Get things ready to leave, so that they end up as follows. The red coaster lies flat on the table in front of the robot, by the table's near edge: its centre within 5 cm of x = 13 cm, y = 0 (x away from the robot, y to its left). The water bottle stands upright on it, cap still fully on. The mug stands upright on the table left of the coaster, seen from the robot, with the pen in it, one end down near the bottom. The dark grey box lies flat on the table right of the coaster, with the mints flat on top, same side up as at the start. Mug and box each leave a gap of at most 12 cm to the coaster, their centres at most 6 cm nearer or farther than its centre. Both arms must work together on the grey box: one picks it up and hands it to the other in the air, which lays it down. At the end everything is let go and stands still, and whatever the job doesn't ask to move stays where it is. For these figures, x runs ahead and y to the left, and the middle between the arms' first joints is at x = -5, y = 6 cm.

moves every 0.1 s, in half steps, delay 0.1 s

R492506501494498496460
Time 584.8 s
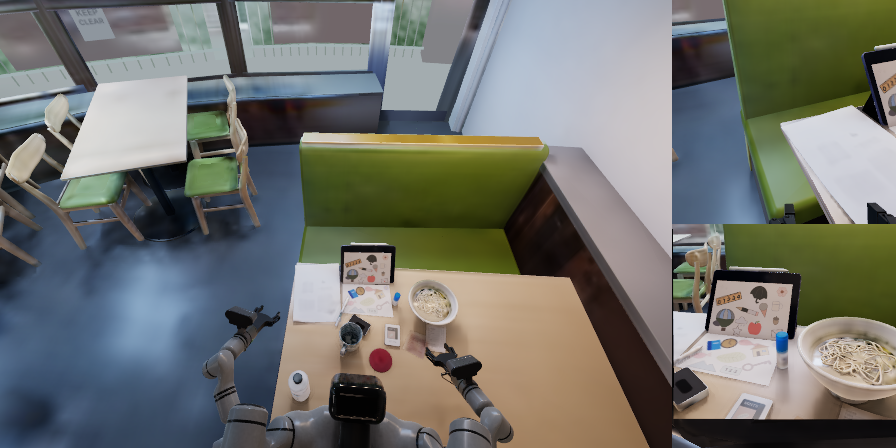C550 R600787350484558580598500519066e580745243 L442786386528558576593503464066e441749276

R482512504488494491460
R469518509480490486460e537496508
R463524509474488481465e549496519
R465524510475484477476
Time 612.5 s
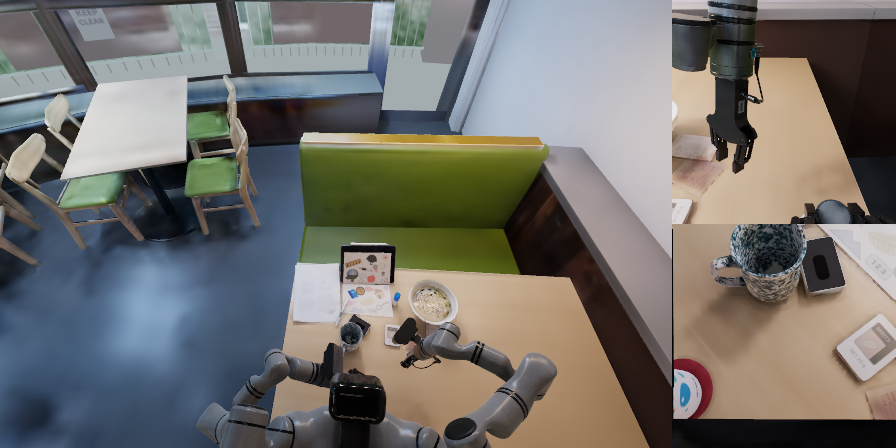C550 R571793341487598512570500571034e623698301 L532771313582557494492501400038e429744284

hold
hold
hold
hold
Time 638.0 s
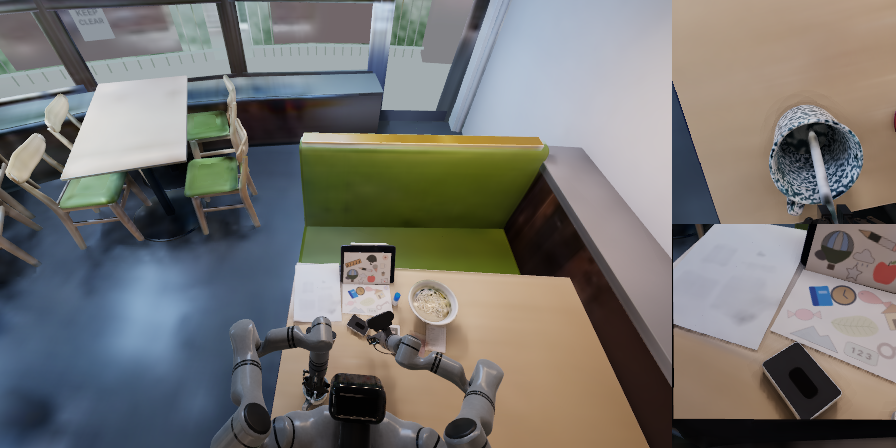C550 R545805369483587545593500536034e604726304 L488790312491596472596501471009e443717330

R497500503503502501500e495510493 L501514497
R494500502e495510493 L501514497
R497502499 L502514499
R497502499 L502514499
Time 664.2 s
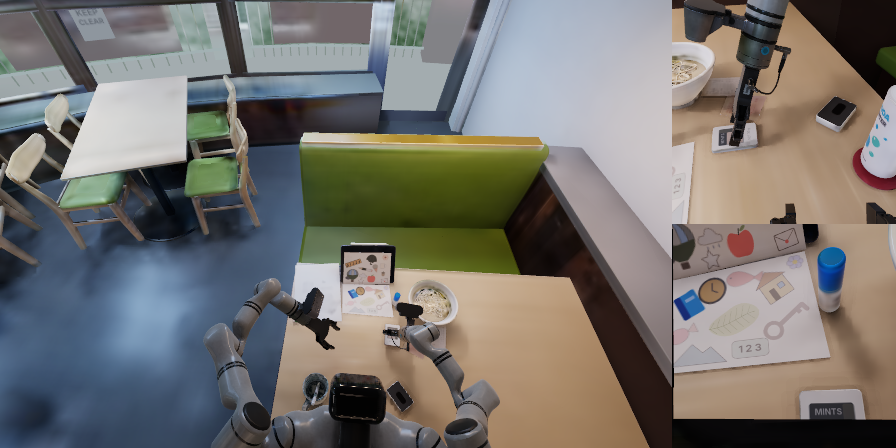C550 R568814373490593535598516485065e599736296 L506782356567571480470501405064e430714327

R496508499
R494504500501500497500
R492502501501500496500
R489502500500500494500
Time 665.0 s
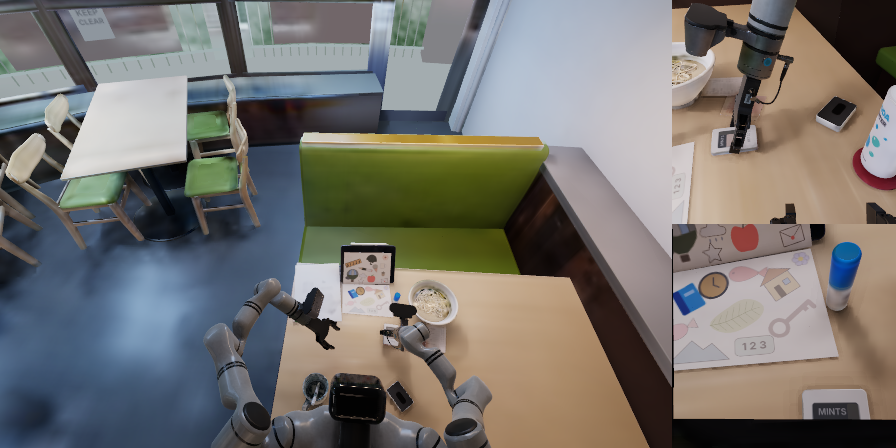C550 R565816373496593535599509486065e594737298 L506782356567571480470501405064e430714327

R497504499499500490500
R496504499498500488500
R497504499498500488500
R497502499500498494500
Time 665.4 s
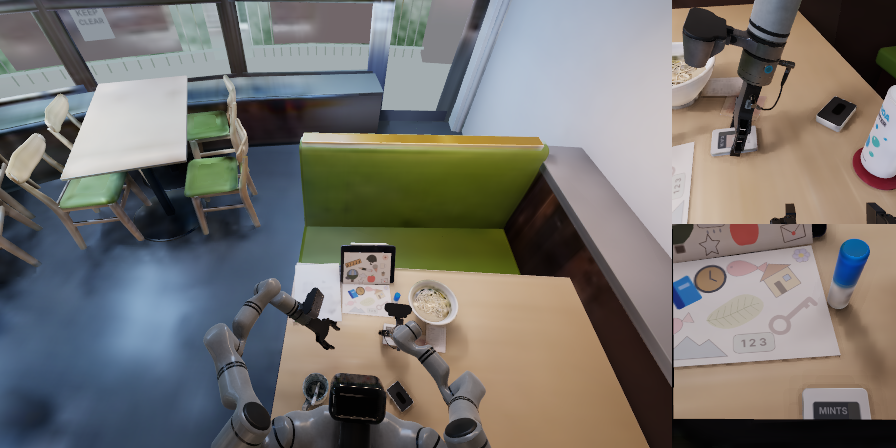C550 R565817373503594534599502485065e591736301 L506782356567571480470501405064e430714327

hold
hold
hold
R501500497499500498460
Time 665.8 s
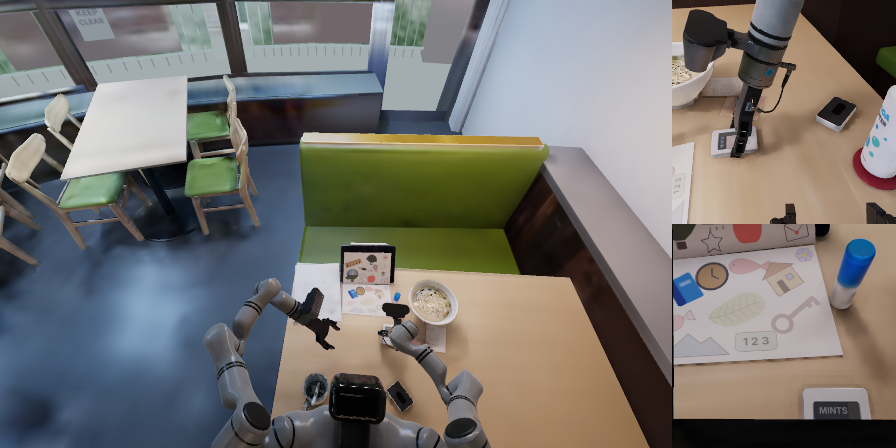C550 R564817373504594534599501486065e590736302 L506782356567571480470501405064e430714327

R502500499500500500460
R500500500500500500460
R499500498500500500460
R500500500500502500460
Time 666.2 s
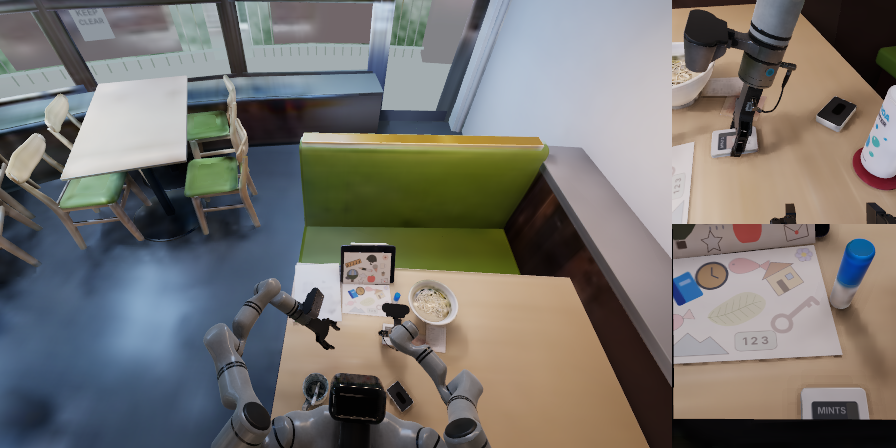C550 R564817373505594534599500486062e590736302 L506782356567571480470501405064e430714327

R502484499
R500470500
R499462504
R501462504
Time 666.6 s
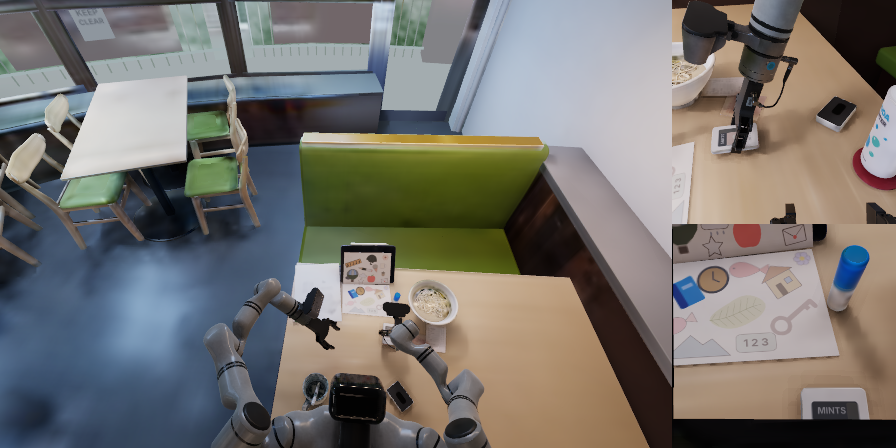C550 R564813373505594534599500485062e591736302 L506782356567571480470501405064e430714327

R501476504
R501490502
hold
hold
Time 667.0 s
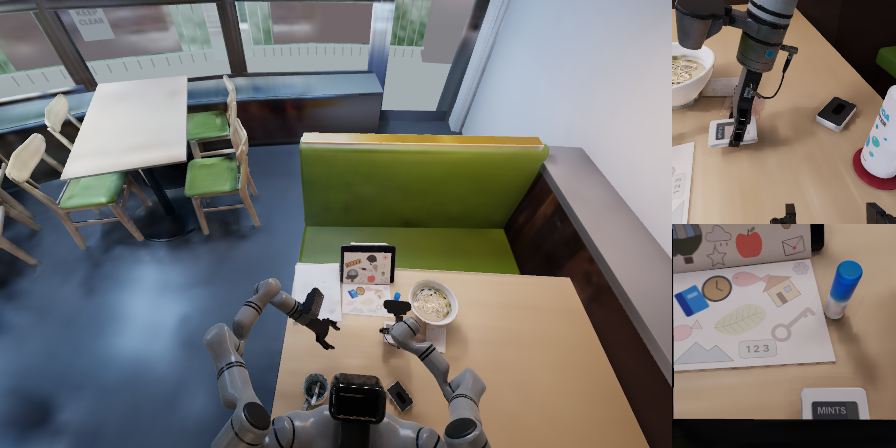C550 R564810373505594534599500485062e592735303 L506782356567571480470501405064e430714327

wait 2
R500498487500494500490
R501498472500488500490
R504500446497482499490
R507500430497478499490
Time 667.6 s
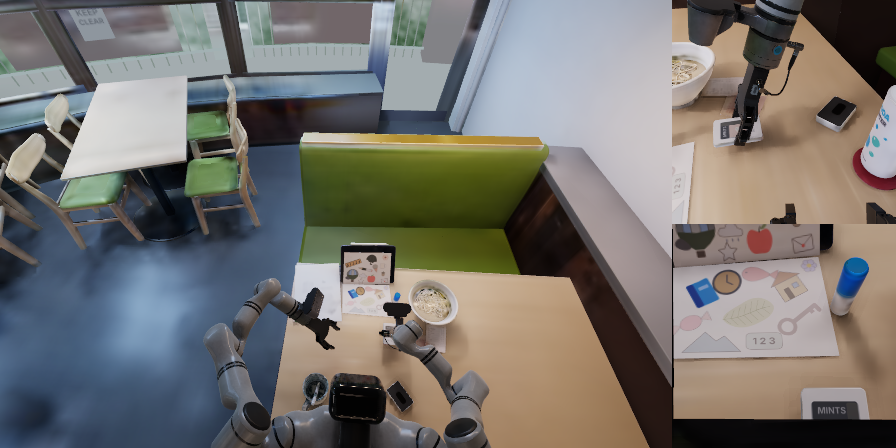C550 R564809369503594535600500492062e595736300 L506782356567571480470501405064e430714327

R508502444498484501490
R510502445500484500490
R507498436500476500490
R505500430500476500490
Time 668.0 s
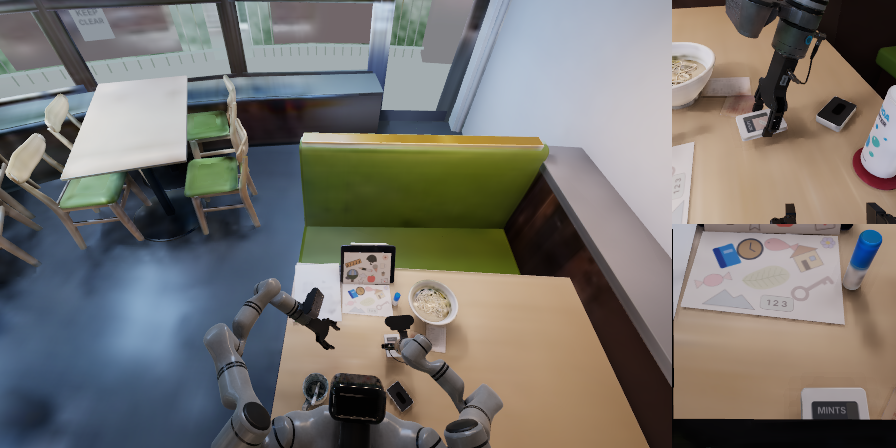C550 R564808357497594534600500507062e602737291 L506782356567571480470501405064e430714327

R508500432499478498490
R506500428500476500490
R508498433500478500490
R510500431498478501490e527492438
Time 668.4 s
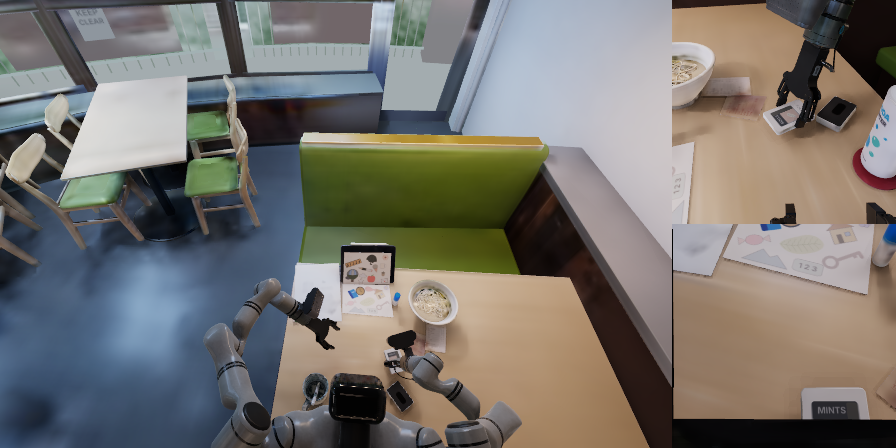C550 R565808343492594533597500525062e609735280 L506782356567571480470501405064e430714327

R504498428500476500490e524488434
R505500430498480501490
R506498434500478500490
R507498440500480500490
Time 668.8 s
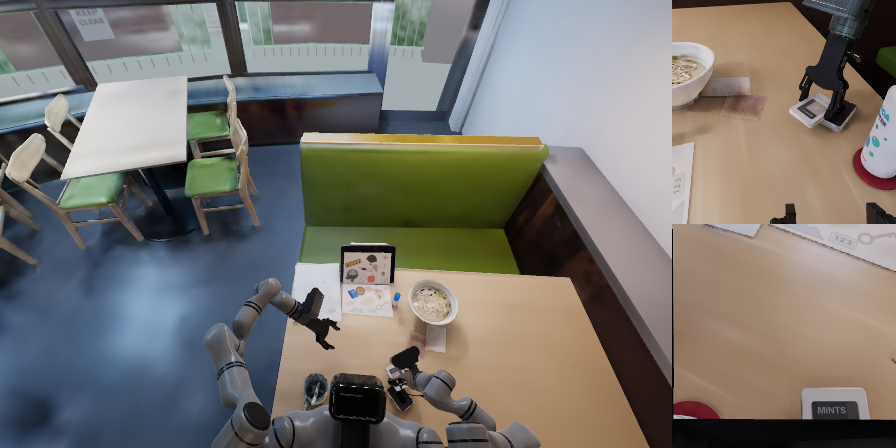C550 R565807330486594531591500541062e615732268 L506782356567571480470501405064e430714327

R506500445499484498490
R504498463500488500490
R502504470500490500490
R502510476500492500490
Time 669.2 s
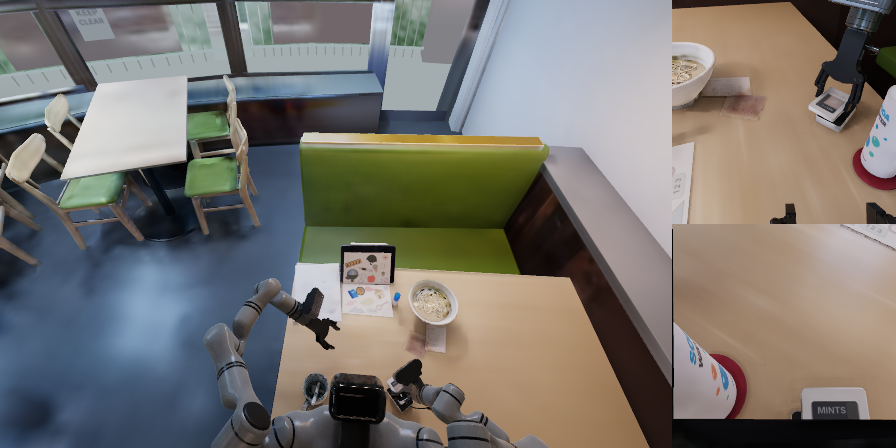C550 R566807320483594529586500551062e619727260 L506782356567571480470501405064e430714327

R500510477500492500490
R503508484
R502506489500496500490
R501508496
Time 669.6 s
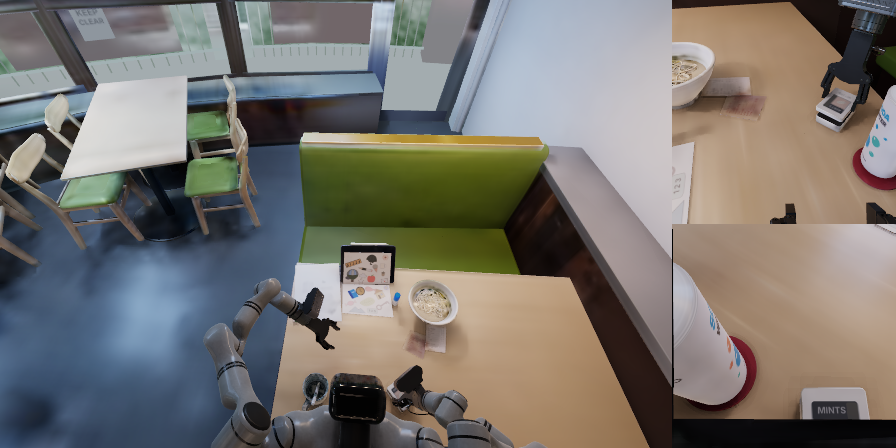C550 R566809316481594529583500555062e620726256 L506782356567571480470501405064e430714327

R501512497e490508489
R501514497e488510489
R497514499
R498510501
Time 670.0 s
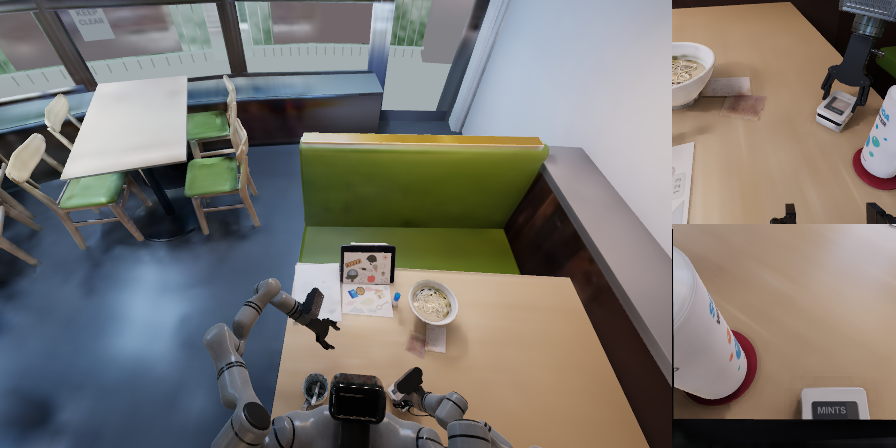C550 R566811315481594528583500556062e619726255 L506782356567571480470501405064e430714327

R498504501500500500514
R498500501500500500505
hold
hold
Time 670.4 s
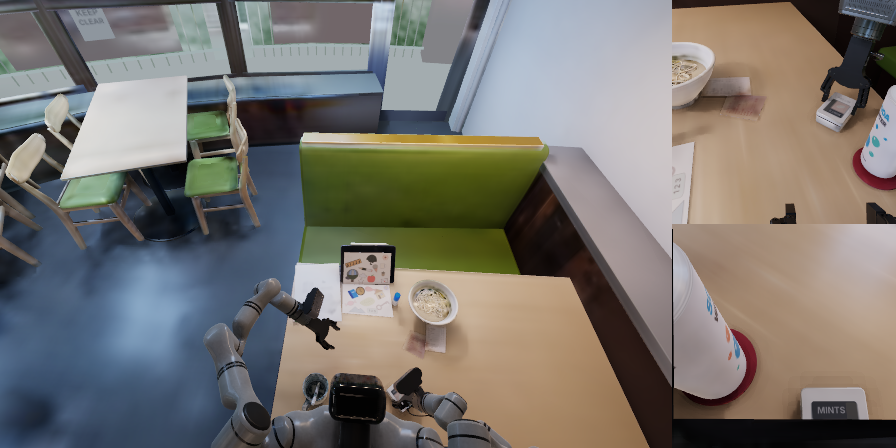C550 R566812315481594528583500556065e619727255 L506782356567571480470501405064e430714327

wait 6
R500486500
R500470500
R527454510
R550448516
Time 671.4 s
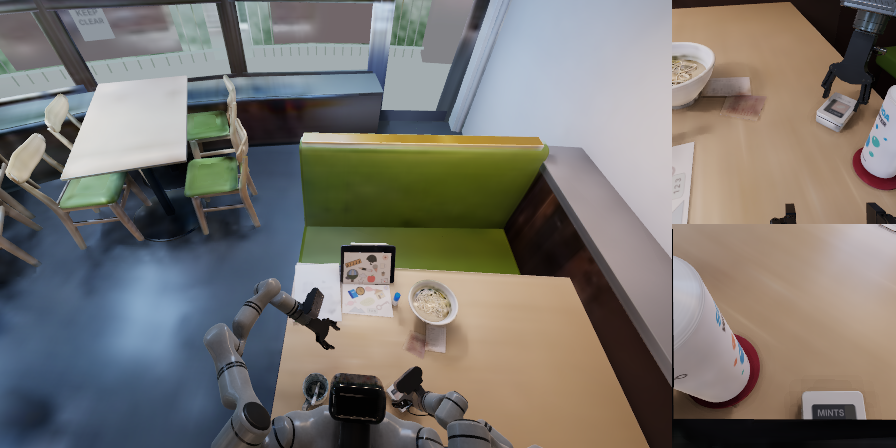C550 R566807316480594528583501556065e620724255 L506782356567571480470501405064e430714327

R569450520
R569452520
R557464516
R542476511e515462495
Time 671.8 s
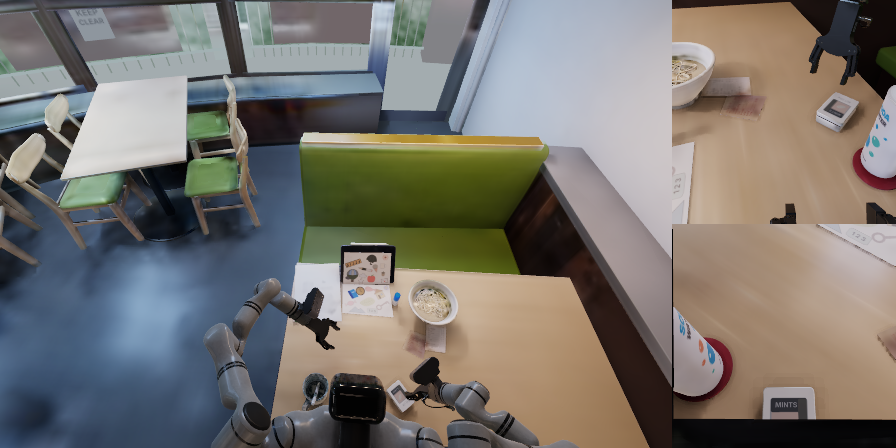C550 R578798320481594528583500556065e628712257 L506782356567571480470501405064e430714327

R518490504e504488494
R508500499
R501502497
hold
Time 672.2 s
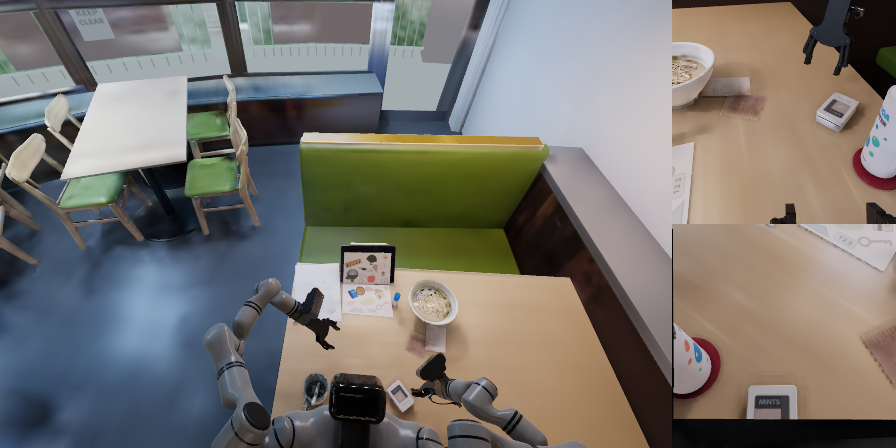C550 R581795321481594529583500556065e630708257 L506782356567571480470501405064e430714327

hold
hold
hold
hold
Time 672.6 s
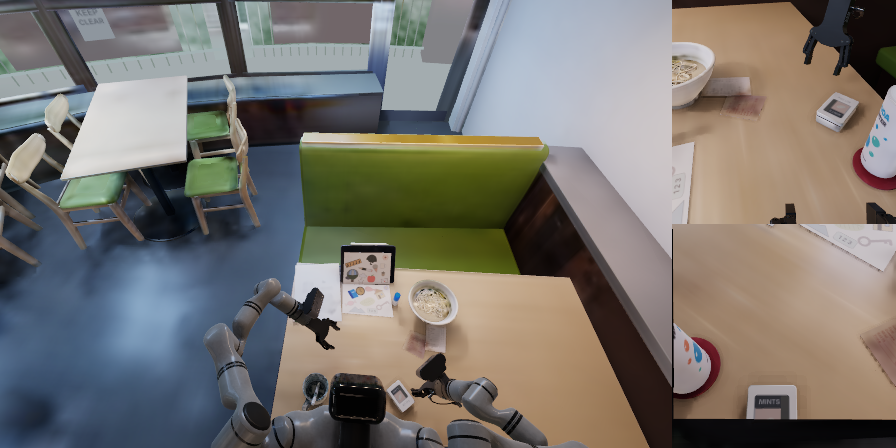C550 R581795321481594529583500556065e630708257 L506782356567571480470501405064e430714327

hold
hold
hold
hold
